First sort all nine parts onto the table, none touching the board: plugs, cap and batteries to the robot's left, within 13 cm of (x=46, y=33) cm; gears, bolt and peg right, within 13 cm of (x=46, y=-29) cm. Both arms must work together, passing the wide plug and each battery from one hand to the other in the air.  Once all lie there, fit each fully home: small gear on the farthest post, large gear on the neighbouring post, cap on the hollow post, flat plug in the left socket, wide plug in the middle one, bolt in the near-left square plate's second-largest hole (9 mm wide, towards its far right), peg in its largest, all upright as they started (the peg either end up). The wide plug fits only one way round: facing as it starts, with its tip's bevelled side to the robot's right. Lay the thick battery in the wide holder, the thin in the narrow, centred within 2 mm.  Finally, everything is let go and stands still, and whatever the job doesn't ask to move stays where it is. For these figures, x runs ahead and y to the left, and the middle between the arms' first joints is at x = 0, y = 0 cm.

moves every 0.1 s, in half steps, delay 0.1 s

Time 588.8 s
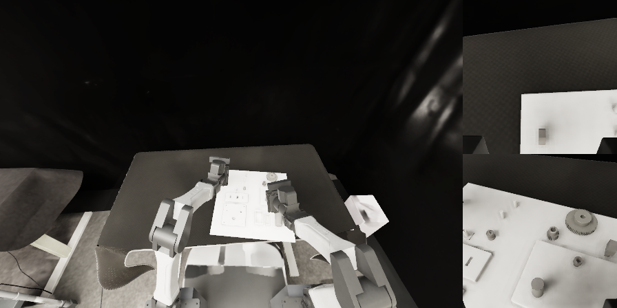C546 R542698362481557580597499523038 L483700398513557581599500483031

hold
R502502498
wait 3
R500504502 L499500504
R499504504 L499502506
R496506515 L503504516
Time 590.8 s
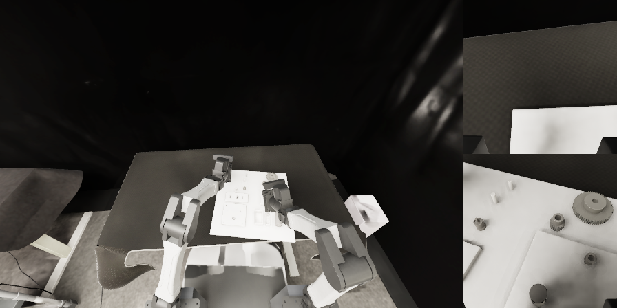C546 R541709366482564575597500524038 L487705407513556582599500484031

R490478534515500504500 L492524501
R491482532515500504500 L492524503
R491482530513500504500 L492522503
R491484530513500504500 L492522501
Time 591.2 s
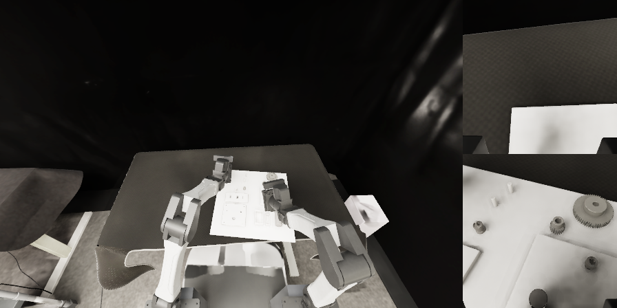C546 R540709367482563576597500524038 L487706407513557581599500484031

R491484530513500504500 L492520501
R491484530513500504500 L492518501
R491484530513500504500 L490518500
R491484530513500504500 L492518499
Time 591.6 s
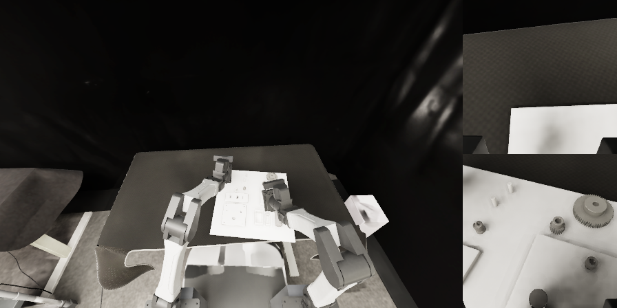C546 R540709367482563576597500524038 L487707408513557581599500484031

R491484530513500504500 L494516499
R491484530513500504500 L494512499
R491484530513500504500 L494508499
R491484530513500504500 L496502499
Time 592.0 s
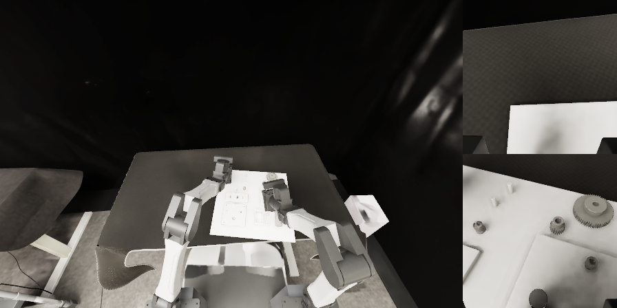C546 R540709367482563576597500524038 L487709407513557581599500484031

R491484530513500504500 L496502499
R491484530513500504500 L496502499
R491484530513500504500 L496502499
R491484530513500504500 L496502499
R491484530513500504500
R491484530513500504500
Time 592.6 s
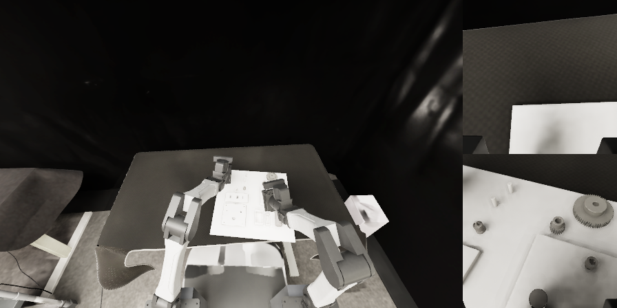C546 R540709367482563576597500524038 L486709408512557581599500485031

R491484530513500504500
R491484530513500504500
R491484530513500504500
R491484530513500504500
R492486524511500502484 L500498500500500500483
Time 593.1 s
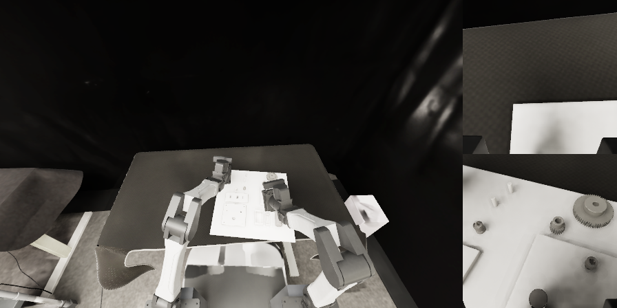C546 R540709367482563576597500524038 L486709407512558581599500485031

R495490519509500503484 L500498500500500500483
R498492513506500501491 L500498500500500500493
R501496506502500500509 L500498500500500500505
R502498500500502500500
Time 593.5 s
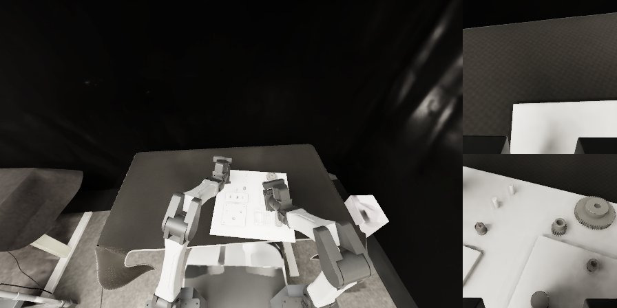C546 R540709368481562576597500524021 L486709407512558581599500485014

R504498497
R504498497500502500494 L500498502500500500494
R504498497498502500494 L500498502500500500494
R504498499
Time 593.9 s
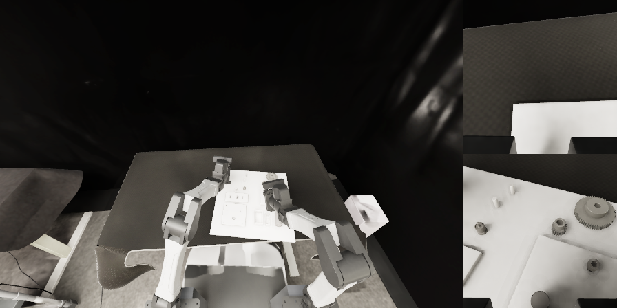C546 R540709368481562576597500524015 L486709407512558581599500485009

hold
hold
hold
hold
R502498500500500500486 L500498502500500500491
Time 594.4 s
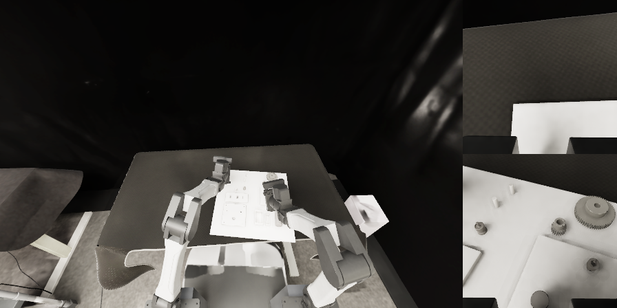C546 R540709368481563576597500524015 L486709407512558581599500485008

R500498498500500500486 L500498502500500500491
L500498502500500500493
L500498502500500500493
L500498500500500500493
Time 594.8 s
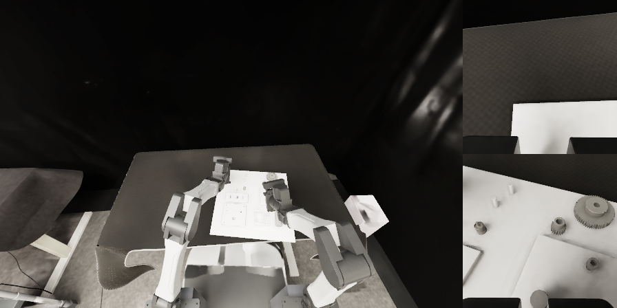C546 R540709367481563576597500524000 L486709408512558581599500485007

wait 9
R500500500500500500538 L500496500
R498500498500500500538 L500492500
R500494500500500498531 L500482500
R505490503502502498509 L500474498
R507486505 L497458496
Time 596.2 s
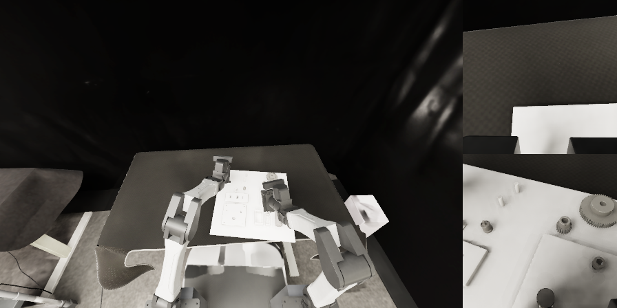C546 R539709367479563575597502526040 L486708408512557581599500485007

R507482507 L497444494
R505472507 L486430492
R504460511506502497500 L476416490502498500493
R504448511508502497500 L455410483504494499493
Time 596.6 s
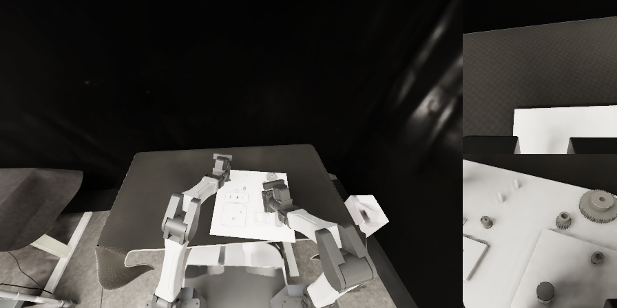C546 R539709365480565573597502526038 L486706408511559580599500485007

R504436513512502498500 L438406482506492499493
R506436513516504499500 L423416477506492499493
R508442509516504499500 L414440470504492499493
R508452509516504499500 L421468463498494500493
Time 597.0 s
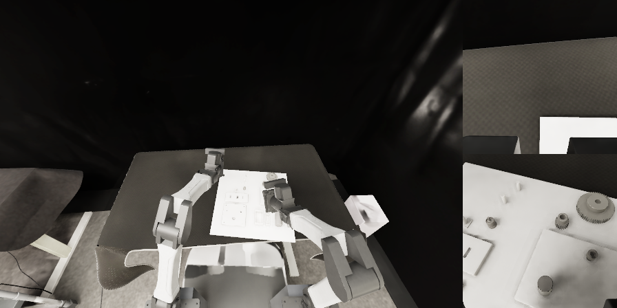C546 R540703363479564574597502526038 L474692407506556582600500493007

R509468503514504500500 L424488460496494501493
R510482498512504498500 L426492460496496503493
R511492494510504498500 L424488458498498502493
R510492500510504498500 L448478470
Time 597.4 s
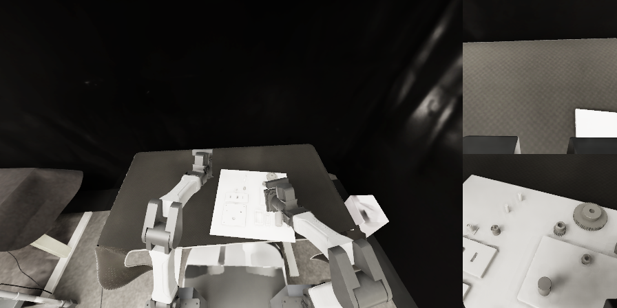C546 R540700361479563575597502525038 L460694403500560580600500500007

R509488507512502498500 L447474475506500501493
R508486509514502500500 L445476475506500501493
R506486509514502500500 L434480471506500501493
R504484513514502500500 L421484477509498503493
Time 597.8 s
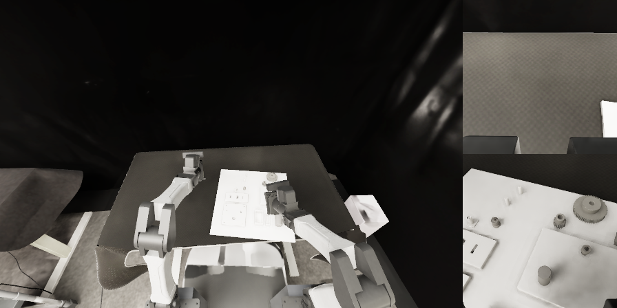C546 R541702358479564574597502525038 L449695399496562579600500505007

R501478520516502499500 L419488479511498502493
R502476524516502499500 L438486484513500502493
R502476522516502499500 L445494487513502502493
R502478524516502499500 L447500489513502504493
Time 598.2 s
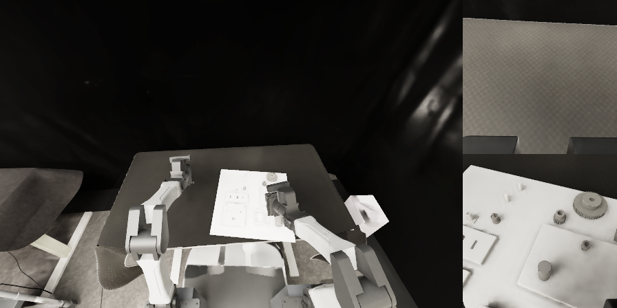C546 R541702358479564574597502525038 L436698395491563577599500511007

R502478522516502499500 L462494492515504504493
R501482520514502500500 L467498496515504504493
R500486514510500500500 L475500498515506504493
R500492510 L486494502515506504493
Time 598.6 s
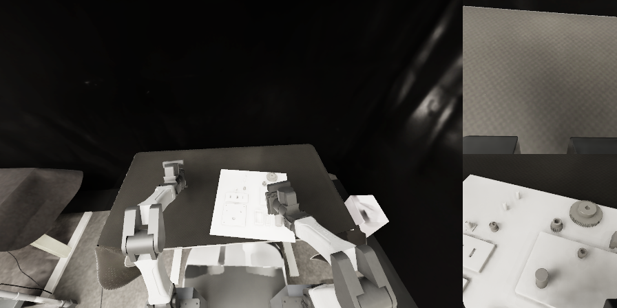C546 R541700360480560578597501524038 L428703393489563577599500514007

R501496504 L486504502513506504493
L490508502511506504493
L494510501509506503493
R499504496 L498518500507506503493
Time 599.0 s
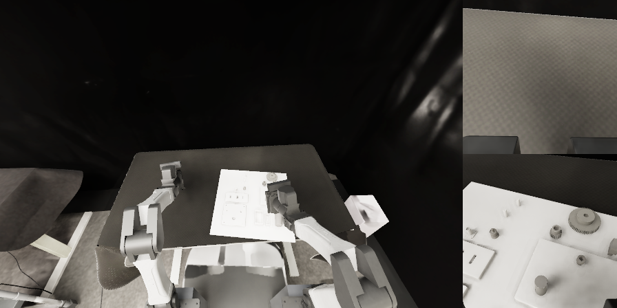C546 R541699361480557579597500524038 L425704393488560579599500515007

R499504496 L502524500507508503493
L504526497505508503493
L503532495502508502493
L503532495500506502493
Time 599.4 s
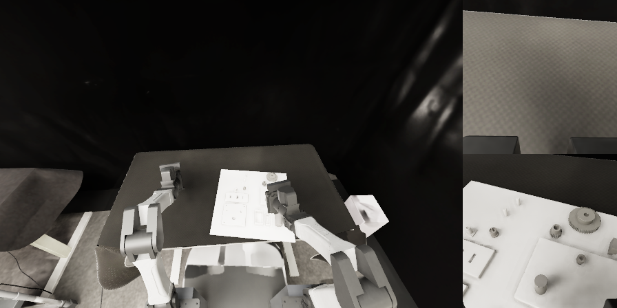C546 R541699361480558579597500525038 L424705393488558580599499515007

L504528497500506502493
L506528497500506502493
L505530495500506502493
L505526495503506504493
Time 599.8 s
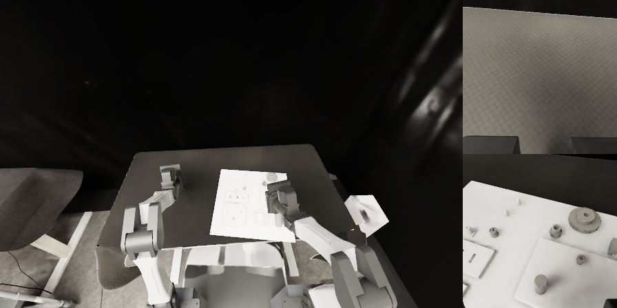C546 R541699361480558579597500525038 L424707394488558580599499515007

L505526493502506502493
L505522495500506502493
L505518495500506502493
L505516495500506502493
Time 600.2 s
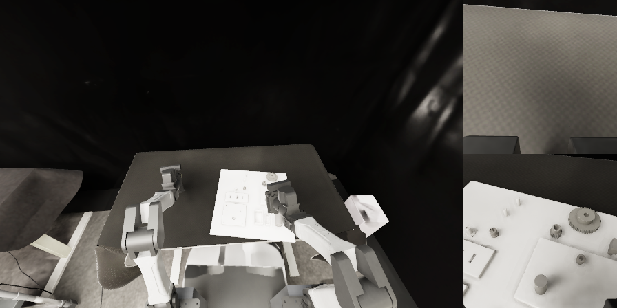C546 R541699361480558579597500525038 L424709393488558580599499515007

L506514497502506502493
L506512497503506504493
L503512495500506502493
L504510497
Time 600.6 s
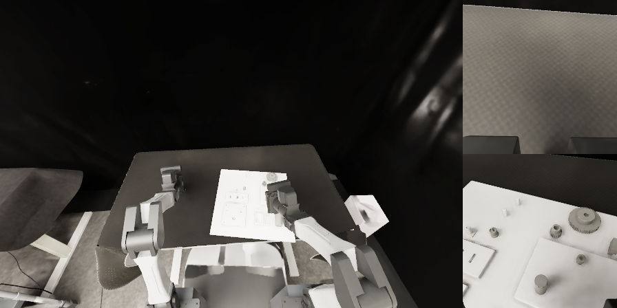C546 R541699361480558579597500525038 L424710393489558581599500514007

L502504500
hold
hold
hold
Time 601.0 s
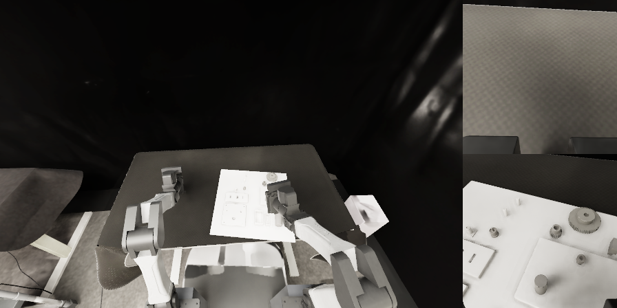C546 R541699361480558579597500525038 L425710393490558581599500512007

R500502502 L498500500500500500520
R499502506 L498498500500498500520
R497504517 L498494500500498500519
R494506525 L498488502
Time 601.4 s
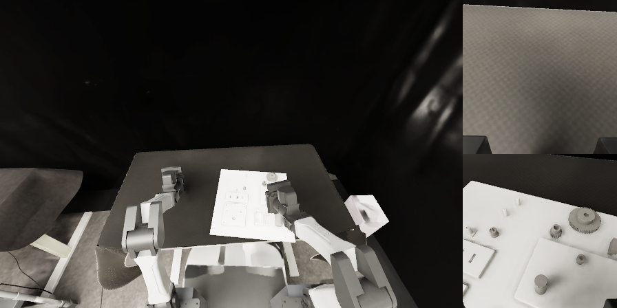C546 R541699361480558579597500525038 L425710393490558581599500512028

R492510538 L498484500
R488512551 L498480500
R487508557 L500468500
R488502559506502501500 L500454500
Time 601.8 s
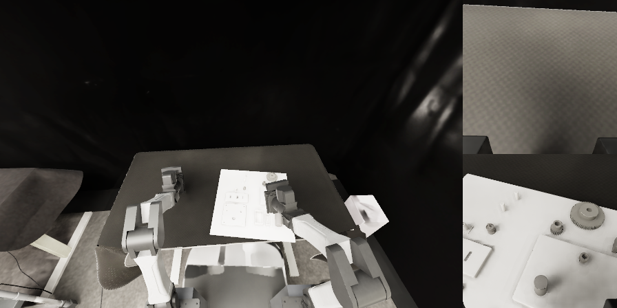C546 R541703363481561577597500525038 L425710393490558581599500512027

R489502555509502503500 L508436499500500500500
R489500553511502502500 L516416499500502500500
R490502546511500502500 L539394502502508502508
R489502542511500502500 L559382502504512501508
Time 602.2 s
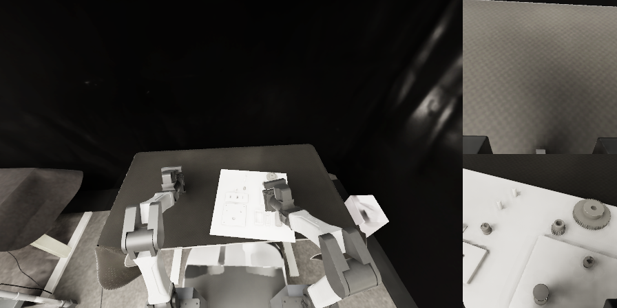C546 R540707366481563576597500525038 L425708392491560579599500512030

R491494540513500504500 L555404501504512501505
R490492538513500504500 L574424492500514500500
R492492536511500502500 L582442484496516501500
R493500532509502503500 L588446481494518501500
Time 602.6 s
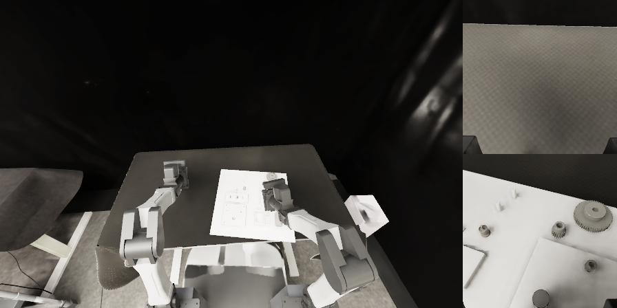C546 R540707367481561577597500525038 L432699393495558581600500506035

R495502529506502501500 L597440486496520501500
R493500530507500503500 L597432487500520500500
R495498527509500503500 L599432487502520500500
R493496528509500503500 L575438487502514500500
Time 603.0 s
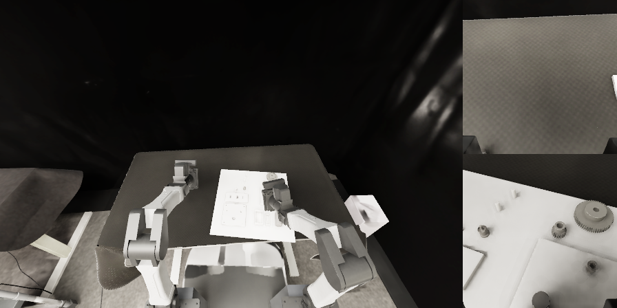C546 R540708368481561577597500525038 L446698391504562579600500495035

R495496527509502503500 L577444487500514500500
R494500525506502501500 L581446486500516500500
R495498521 L593448486500518500500
R497492519 L579452487500514500500
